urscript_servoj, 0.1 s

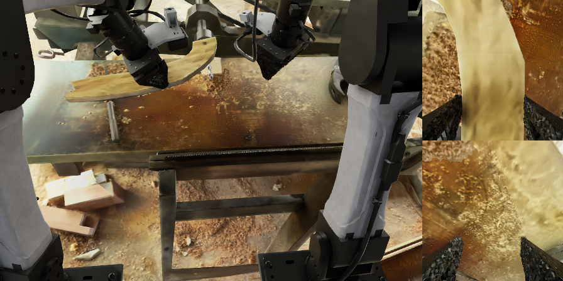R joints 2 118 97 -62 2 -39, 425 -210 94, 13 -4 -99, 64 -76 11, 60. L joints -15 115 89 -49 18 53, 412 55 94, 16 -37 -91, -94 -33 -3, 61. Camera -84 1 549, 57 -9 -82, -8 -100 5
servoj([0.0362, 2.0539, 1.7002, -1.0783, 0.0406, -0.6744]) # right
rq_move(93) # right
servoj([-0.2617, 2.0063, 1.5619, -0.8521, 0.3212, 0.9259]) # left
rq_move(90) # left

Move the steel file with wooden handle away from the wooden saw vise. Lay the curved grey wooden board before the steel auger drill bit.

servoj([-0.0459, 2.0935, 1.7779, -1.1712, 0.0167, -0.8240]) # right
servoj([-0.3339, 2.0536, 1.6117, -0.8879, 0.3594, 0.9785]) # left
rq_move(122) # left
